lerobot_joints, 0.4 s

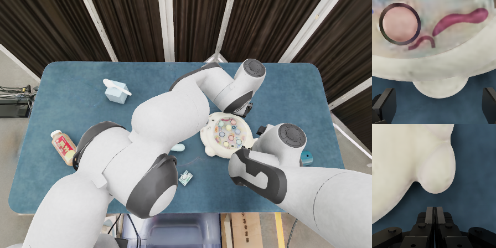R joints 13 6 -14 -155 4 161 -27, 403 -265 53, 0 0 -100, -38 -92 1, 1. L joints -25 56 -14 -73 16 130 105, 626 -183 35, 6 -2 -100, 22 98 -1, 72. Camera 219 -11 852, 35 2 -93, 12 -99 2
{"right_j1.pos": 12.7, "right_j2.pos": 6.3, "right_j3.pos": -13.6, "right_j4.pos": -155.4, "right_j5.pos": 3.6, "right_j6.pos": 161.4, "right_j7.pos": -26.9, "right_grip.pos": 2, "left_j1.pos": -25.1, "left_j2.pos": 56.1, "left_j3.pos": -13.7, "left_j4.pos": -72.7, "left_j5.pos": 16.1, "left_j6.pos": 130.3, "left_j7.pos": 104.9, "left_grip.pos": 84}

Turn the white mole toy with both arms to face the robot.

{"right_j1.pos": 11.9, "right_j2.pos": 9.4, "right_j3.pos": -12.6, "right_j4.pos": -153.4, "right_j5.pos": 6.2, "right_j6.pos": 162.4, "right_j7.pos": -29.3, "right_grip.pos": 0, "left_j1.pos": -25.3, "left_j2.pos": 55.7, "left_j3.pos": -13.3, "left_j4.pos": -75.3, "left_j5.pos": 16.7, "left_j6.pos": 132.8, "left_j7.pos": 103.9, "left_grip.pos": 63}
